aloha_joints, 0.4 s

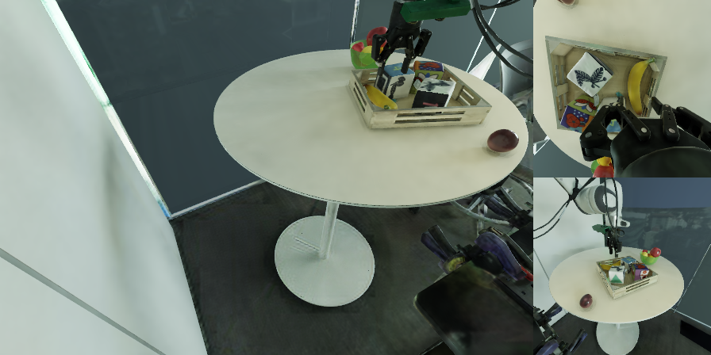R joints -6 23 2 -106 0 128 17, 640 -39 114, 0 1 -100, 33 94 1, 65. Camera 138 565 427, 67 -26 -70, -43 -90 -7
[-0.096, 0.401, 0.037, -1.842, -0.004, 2.239, 0.304, 0.73]

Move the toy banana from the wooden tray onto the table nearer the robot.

[-0.090, 0.472, 0.040, -1.875, -0.024, 2.340, 0.253, 0.73]
